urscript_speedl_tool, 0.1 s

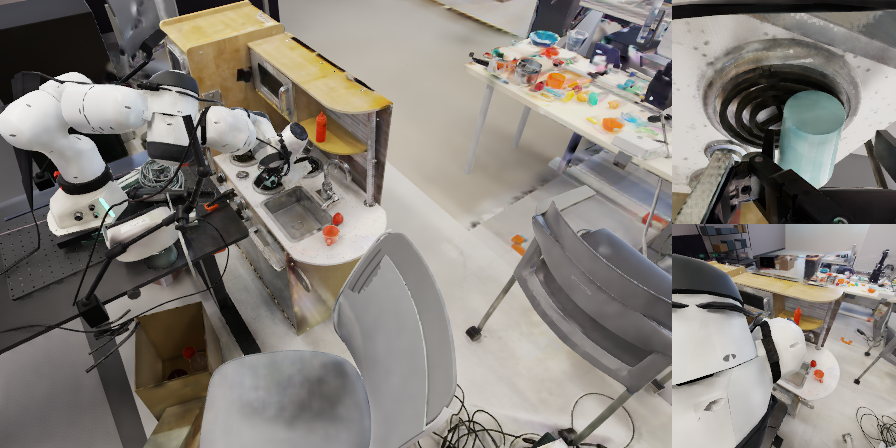R -271 1077 1267, -44 85 28, -54 -1 -84, 78. Camera 1118, 0 72 69, 100 0 0

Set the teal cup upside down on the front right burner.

speedl(in_tool([0.002, 0.004, -0.006, 0.01, 0.03, 0.00]), a=5)
rq_move(27)
